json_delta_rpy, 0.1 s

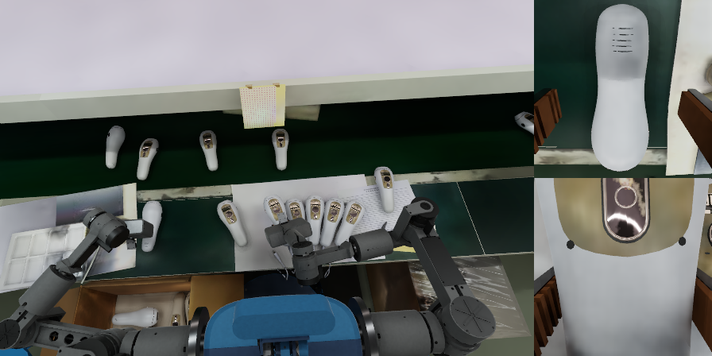R 358 -35 93, 51 13 -85, 24 -97 -1, 51. L 351 461 106, 14 0 -99, -1 100 0, 61. Camera 22 14 1124, 46 -1 -89, -6 -100 -2

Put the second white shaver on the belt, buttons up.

{"right": {"position": {"x": -0.3, "y": -0.1, "z": -0.1}, "rotation": {"roll": -0.2, "pitch": 0.4, "yaw": -0.1}, "grip": 0.14}, "left": {"rotation": {"roll": -0.2, "pitch": 0.1, "yaw": 0.2}, "grip": 0.88}}
